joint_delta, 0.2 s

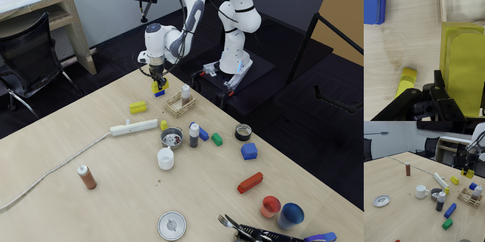R joints 1 12 -10 -135 3 149 -8, 505 -80 193, 0 0 -100, 9 100 0, 32. Camera 1091 795 1122, -42 -49 -76, -76 65 0

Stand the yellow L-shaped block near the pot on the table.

R465606492530558574537468
